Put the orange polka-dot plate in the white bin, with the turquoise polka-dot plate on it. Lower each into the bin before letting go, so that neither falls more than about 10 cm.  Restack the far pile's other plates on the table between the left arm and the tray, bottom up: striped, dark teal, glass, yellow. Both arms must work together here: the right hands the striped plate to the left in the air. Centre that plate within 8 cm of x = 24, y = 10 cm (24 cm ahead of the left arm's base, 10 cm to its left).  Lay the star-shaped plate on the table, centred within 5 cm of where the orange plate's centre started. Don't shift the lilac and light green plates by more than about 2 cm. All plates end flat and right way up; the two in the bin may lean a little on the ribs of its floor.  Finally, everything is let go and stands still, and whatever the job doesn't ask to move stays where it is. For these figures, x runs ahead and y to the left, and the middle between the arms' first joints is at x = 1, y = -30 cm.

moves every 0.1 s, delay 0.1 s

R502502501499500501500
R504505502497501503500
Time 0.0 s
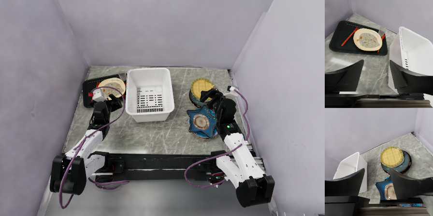C560 R572675383497517598590543496086 L432698384487526596593469521086

R510511506494502507494
R515516508491503511494
R520522512488504515481
R521523514486504519485
R520521516487503521475
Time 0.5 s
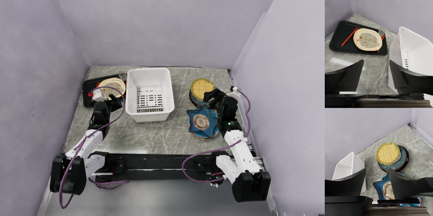C560 R579684385500529596586549485072 L432698384487526596593469521086

R519517518487503522484
R518516518488503523475
R517513519489503523485
R517514519489503523483
R516516518488503522493
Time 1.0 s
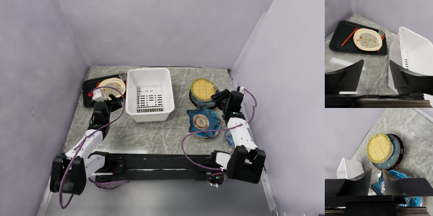C560 R589698391498550587569564465037 L432698384487526596593469521086

R513517517488503522495
R511517517487503522500
R507517516487504522500
R504517515487504521500
R501509510492503516500
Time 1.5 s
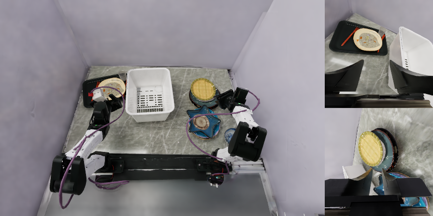C560 R595710397489565576548570447032 L432698384487526596593469521086

R499507508494502513500
R498504507496502510500
R499504510496502509500
R500502509497502507500
R499500508499501505500
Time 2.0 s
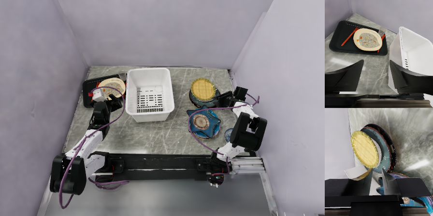C560 R595717399482570569536570438032 L432698384487526596593469521086

R499498508500501504500
R499498508501500503500
R499500509
R499497510
R499495511503500501500
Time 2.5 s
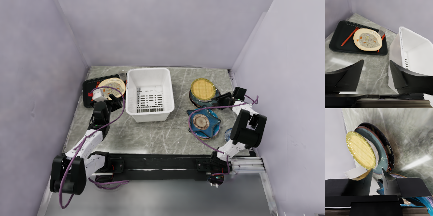C560 R595720399480572566532568435032 L432698384487526596593469521086

R499495511504500501500
R500494511504500501500
R500493510504499500500
R500492509504499500500
R500492508504499500500
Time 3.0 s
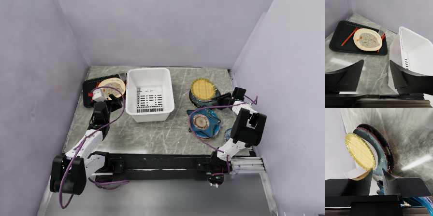C560 R595722400480572566531568434032 L432698384487526596593469521086

R500491508504499500500
R499492508504499500500
R499492507503499500500
R500493506
R500495505
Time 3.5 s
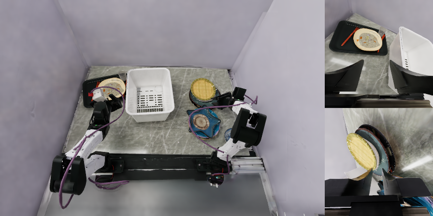C560 R595721401480571567531570436032 L432698384487526596593469521086

R499497503
hold
hold
hold
hold
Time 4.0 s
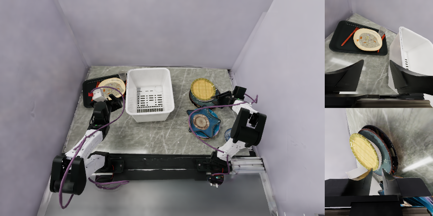C560 R595719402480570568532571437032 L432698384487526596593469521086

hold
R501502500
R500504501
R500506503
R500507505
R500507507
R501505507
R502504507
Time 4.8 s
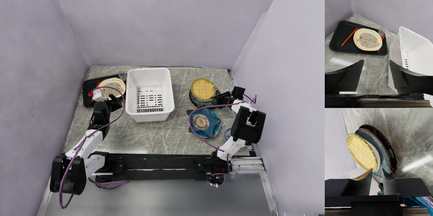C560 R594722403479571567531570436032 L432698384487526596593469521086

R502501505
R502500504
R502499503
R502499502
R502499502
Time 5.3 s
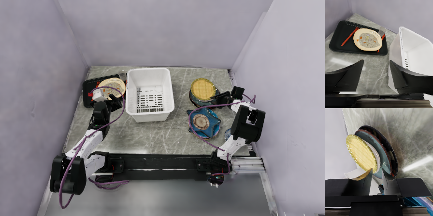C560 R594723404479571568531570436032 L432698384487526596593469521086

R502499501
R502500501
hold
hold
hold
hold
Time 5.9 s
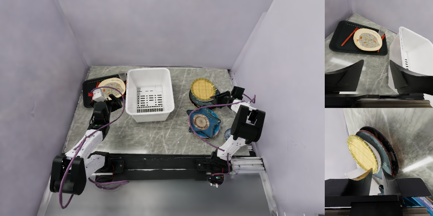C560 R594723404479570568532571437032 L432698384487526596593469521086

hold
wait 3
R499501500
R499502501
R498504503
R497506505
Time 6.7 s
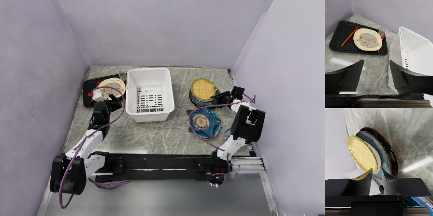C560 R595723404480570568532571437032 L432698384487526596593469521086

R496508507
R496507508
R497503508
R498501509
R498500510
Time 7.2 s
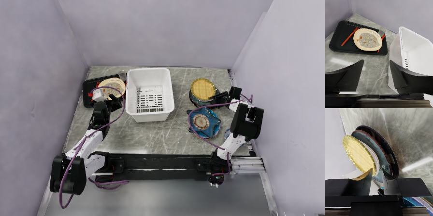C560 R593726406479571567532570436032 L432698384487526596593469521086

R498500510
R498501508
R498501507
R499500505
R500499504
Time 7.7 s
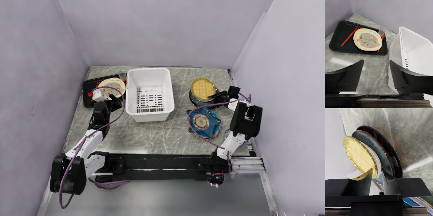C560 R592727408479571567532570436032 L432698384487526596593469521086

R500498503
R501498503
R501498503
R501498503
R500498502
hold
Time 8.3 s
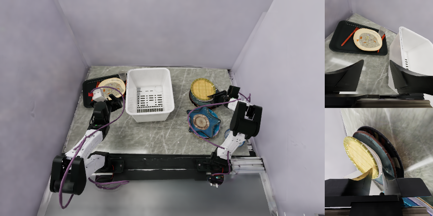C560 R592727409479570568532571437032 L432698384487526596593469521086

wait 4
R500500500500500500491
R500501500500500500491
R500501500500500500486
R500500500500500500492
R500499500501500500486
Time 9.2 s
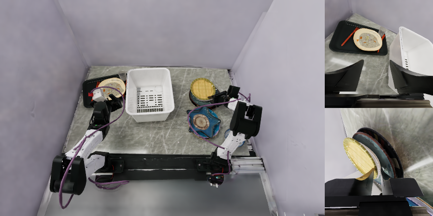C560 R592727409480571568532570436019 L432698384487526596593469521086

R499499500501499500491
R500494499501499500484
R499490499500499500485
R499481499500500500485
R499472499
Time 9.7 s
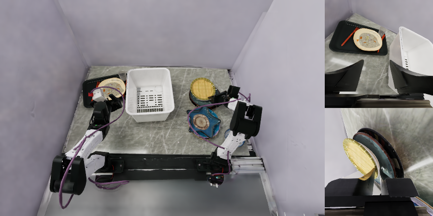C560 R592727409480571568532570436016 L432698384487526596593469521086

R499462498
R499455498
R499456499
R499458501504499500490
R499467501504499500490
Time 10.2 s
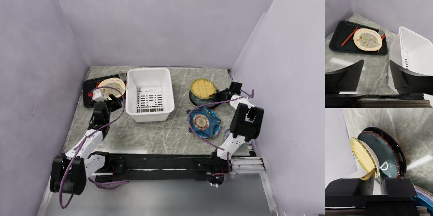C560 R592720408481573565531568433014 L432698384487526596593469521086

R498473501505499500490
R499475502505499500490
R499476503506499500490
R499476503506499500490
R499476503506499500490
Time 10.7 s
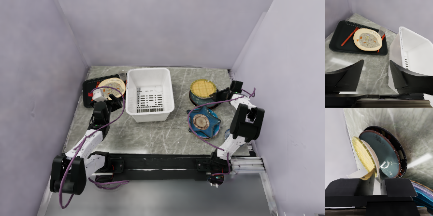C560 R592719408481574564531567432014 L432698384487526596593469521086

R499477504506499500490
R500480505506499500490
R500486506505499500490
R499493504503499500490
R498499503
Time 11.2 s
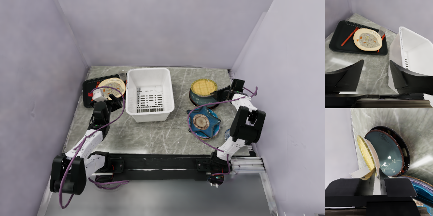C560 R592713408481572567532569435014 L432698384487526596593469521086

R498500502
R499500502
R499500502
hold
R501500502
